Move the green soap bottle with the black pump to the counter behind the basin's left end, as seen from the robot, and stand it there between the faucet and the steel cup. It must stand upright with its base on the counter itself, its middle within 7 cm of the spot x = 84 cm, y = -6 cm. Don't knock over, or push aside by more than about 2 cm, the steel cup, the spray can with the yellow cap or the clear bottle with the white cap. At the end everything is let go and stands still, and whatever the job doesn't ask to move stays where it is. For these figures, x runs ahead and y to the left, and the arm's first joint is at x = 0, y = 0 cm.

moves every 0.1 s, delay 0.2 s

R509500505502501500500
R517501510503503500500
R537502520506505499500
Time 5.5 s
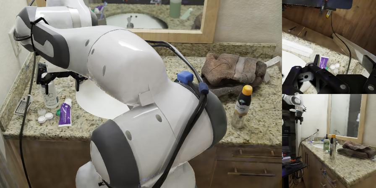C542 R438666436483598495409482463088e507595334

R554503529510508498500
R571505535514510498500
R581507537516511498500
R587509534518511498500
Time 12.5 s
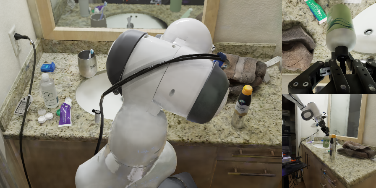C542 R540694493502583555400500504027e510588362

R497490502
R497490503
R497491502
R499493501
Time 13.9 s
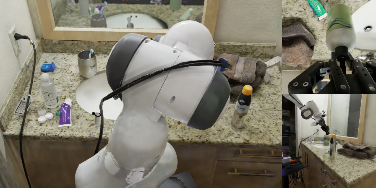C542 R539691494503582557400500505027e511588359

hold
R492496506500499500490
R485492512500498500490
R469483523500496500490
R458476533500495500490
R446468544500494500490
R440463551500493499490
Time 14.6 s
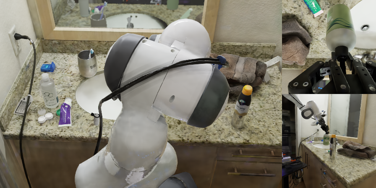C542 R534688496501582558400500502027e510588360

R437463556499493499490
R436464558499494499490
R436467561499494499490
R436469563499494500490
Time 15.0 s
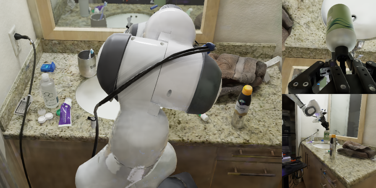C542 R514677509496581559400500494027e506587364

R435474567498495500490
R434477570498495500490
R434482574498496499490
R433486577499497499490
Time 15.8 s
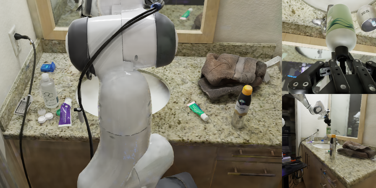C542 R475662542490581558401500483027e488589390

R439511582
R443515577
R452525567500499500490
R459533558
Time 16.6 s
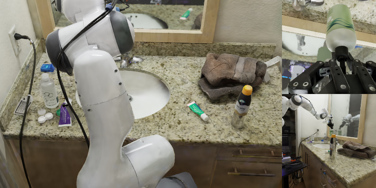C542 R447673575491582557402502482027e468609422

R489557513503498502490
R491549510503498502490
R492536507503497501490
R492526505502497501490
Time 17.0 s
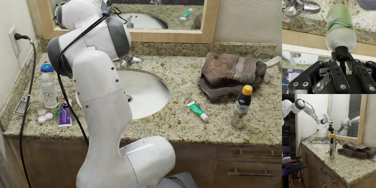C542 R446693579491582556401501483027e465618428

R492518503502497501490
R492515503502497501490
R493510503502496501490
R493507503502496501490
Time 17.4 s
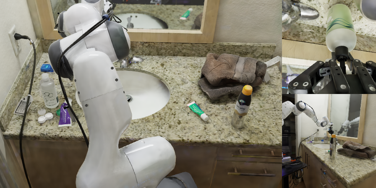C542 R445701579492582556401501484027e465621431

R493504503503497501490
R493503503503497500490
R493503502502497500490
R494504501502497500490
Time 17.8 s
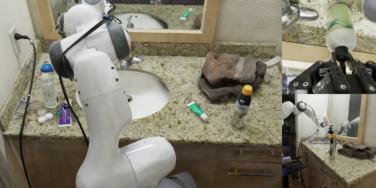C542 R445702580491582556401501483027e465622431

R496503501
R497503500
R498503499
R499503499
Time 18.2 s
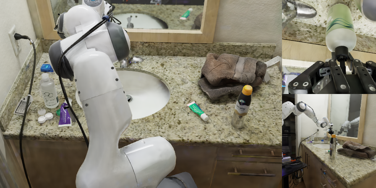C542 R444703580489581558402501481027e464622432

R499503499
R500503499
R500503499
R500503499
R500503499
R500503499
R500503499
R500502499
R501502499
R501502499499500500526
R501502499499500500526
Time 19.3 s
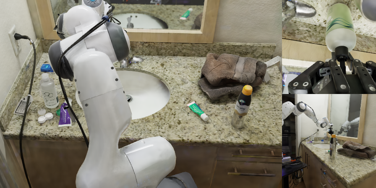C542 R443703580489580558402501480027e464623432

R501502499499500500526
R501499499499500500517
R501495500500500500508
R501493500
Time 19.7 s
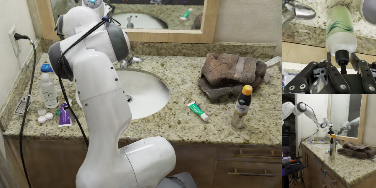C542 R443705580489581558402501480049e464623432

R501493500
R501493500
R501493500
R501494500
R501497500
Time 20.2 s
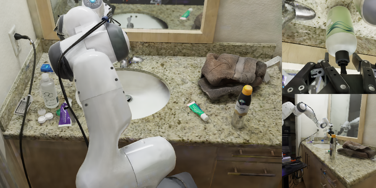C542 R443704580489581558402501480053e464623432

hold
R501493492499500500506
R503484486499500500506
R505466472499500500517
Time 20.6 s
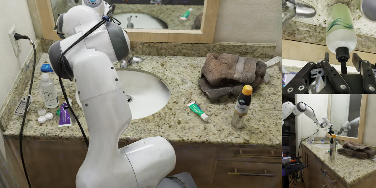C542 R443703580489580558402501480054e464622431

R507452459498500499513
R508446450498500499520
R508446445497500499511
R508456448497500500516
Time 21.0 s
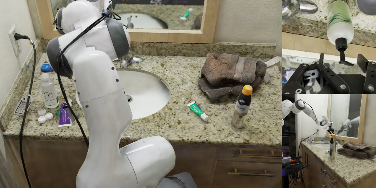C542 R445693577489580559402501480072e465616427

R508467453497501500508
R506484466498501500506
R504496477
R502504486
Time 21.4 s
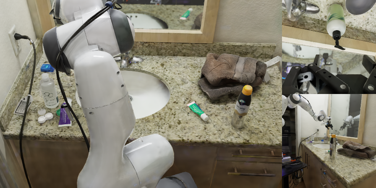C542 R446677566488580559402500479088e468604415

R501506492
R501504495
R500501497
R500498499
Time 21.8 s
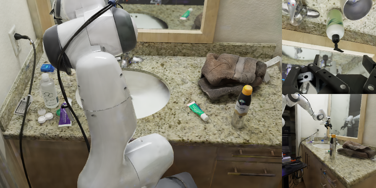C542 R447677562488581557402500479088e470601412

R501497500
R501497501
R501498501
hold
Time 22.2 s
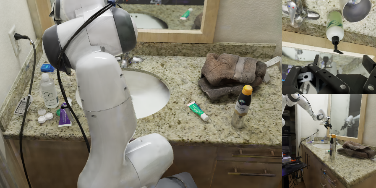C542 R447677561489581557402501480088e470601412

hold
hold
hold
hold
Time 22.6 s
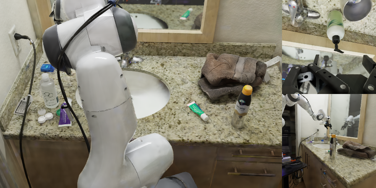C542 R447677561489581558402501480088e470600411

hold
hold
hold
hold
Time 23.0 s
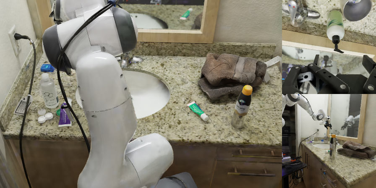C542 R447677561489581558402501480088e470600411

hold
hold
hold
hold
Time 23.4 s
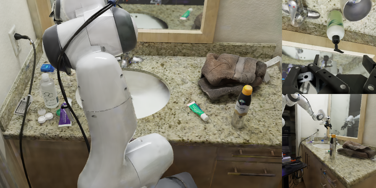C542 R447677561489581558402501480088e470600411

hold
hold
hold
hold
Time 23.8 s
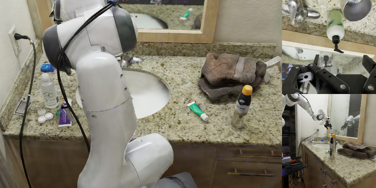C542 R447677561489581558402501480088e470600411

done
